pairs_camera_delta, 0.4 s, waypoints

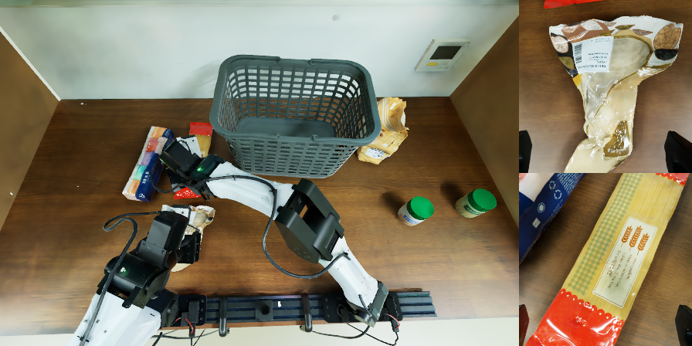R -202 -7 803, -32 -13 94, 91 -30 27, 103. L -205 169 690, 0 -5 100, 100 2 1, 83. Camera 802, 2 -48 -88

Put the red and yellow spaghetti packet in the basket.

R: position x=-14 y=-44 z=+12 rotation rx=+1.1 ry=+6.4 rz=+18.0 grip=-1 | L: position x=+0 y=+0 z=+0 rotation rx=+0.0 ry=+0.1 rz=+0.0 grip=-1
